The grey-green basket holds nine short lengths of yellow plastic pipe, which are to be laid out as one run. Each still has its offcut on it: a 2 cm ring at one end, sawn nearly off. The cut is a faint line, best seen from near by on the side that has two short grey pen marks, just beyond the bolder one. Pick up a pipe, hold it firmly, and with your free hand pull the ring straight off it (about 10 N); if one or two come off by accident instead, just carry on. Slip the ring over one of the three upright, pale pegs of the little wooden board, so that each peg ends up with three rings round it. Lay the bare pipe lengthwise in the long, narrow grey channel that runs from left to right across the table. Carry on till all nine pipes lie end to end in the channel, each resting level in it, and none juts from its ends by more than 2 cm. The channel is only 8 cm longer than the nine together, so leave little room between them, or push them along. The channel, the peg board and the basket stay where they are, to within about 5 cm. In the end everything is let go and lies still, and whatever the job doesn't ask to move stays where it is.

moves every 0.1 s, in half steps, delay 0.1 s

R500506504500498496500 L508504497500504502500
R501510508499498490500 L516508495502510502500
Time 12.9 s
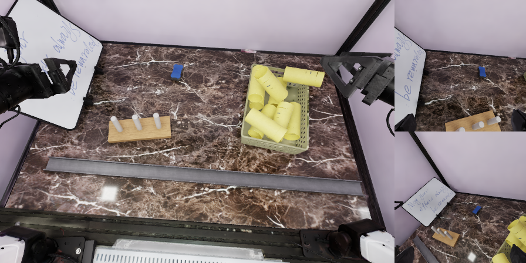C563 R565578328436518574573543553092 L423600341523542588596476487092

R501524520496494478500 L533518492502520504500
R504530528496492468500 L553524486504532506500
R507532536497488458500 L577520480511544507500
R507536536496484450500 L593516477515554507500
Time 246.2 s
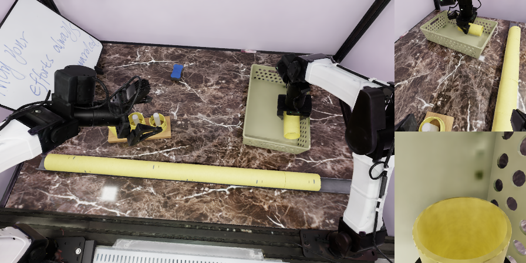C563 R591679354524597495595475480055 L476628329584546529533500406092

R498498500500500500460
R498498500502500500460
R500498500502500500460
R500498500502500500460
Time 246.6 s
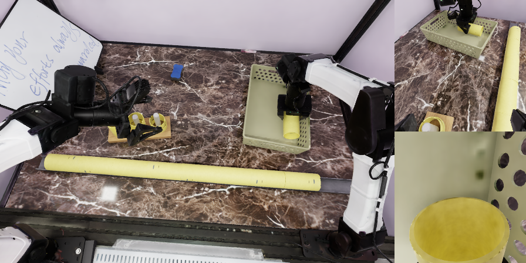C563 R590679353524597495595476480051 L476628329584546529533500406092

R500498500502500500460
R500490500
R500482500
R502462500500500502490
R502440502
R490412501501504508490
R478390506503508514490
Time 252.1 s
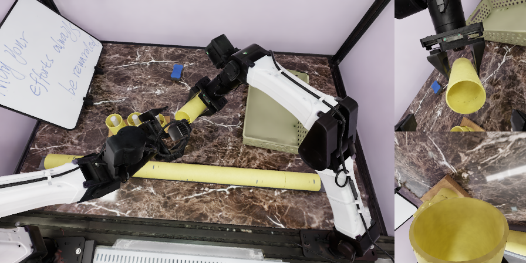C563 R500655346439579490565542436051 L488637327556531577552559438092

R496492504
R498486506
R498486506
R500488506
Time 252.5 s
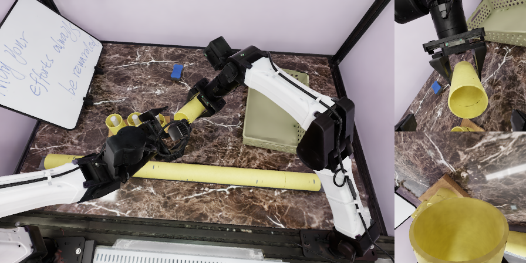C563 R499655346439578489565542437051 L488637327556531577552559438092

R502492504
R502496502
hold
hold
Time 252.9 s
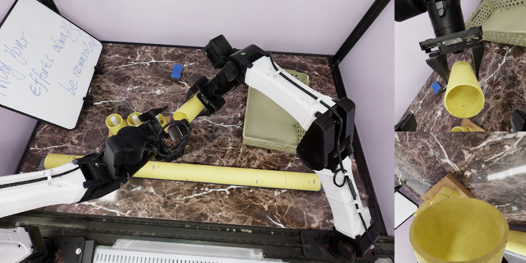C563 R499655347438578490564543437051 L488637327556531577552559438092

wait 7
L502504504
L503506508
L507512516502500500500
L510514523
L514512531506500496500
L515502535506500494500
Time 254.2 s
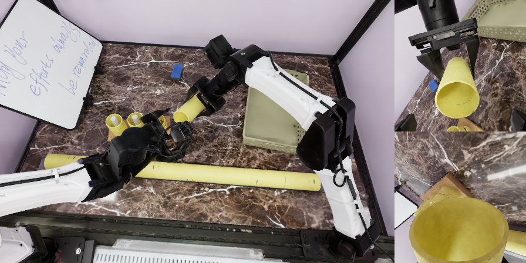C563 R499655346438578490565543437051 L490643328555534576550559437092

L517490535507500491500
L512476533507500489500
L514468533509500487500
L516462533509500487500
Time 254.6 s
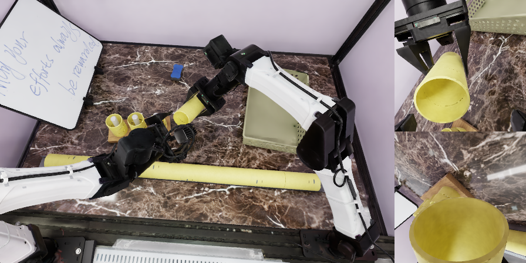C563 R499655346438578490565543437051 L490647329555535575549559436092

L519464535509500487500
L516464533509498489500
L514466533507498489500
L514466531507498489500
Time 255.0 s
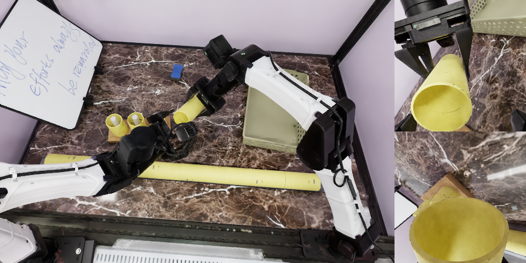C563 R499655346438578490565543437051 L492648331556534576549559437092

L512464531507498489500
L510464527507500489500
L508464523507500491500
L508462523507500491500
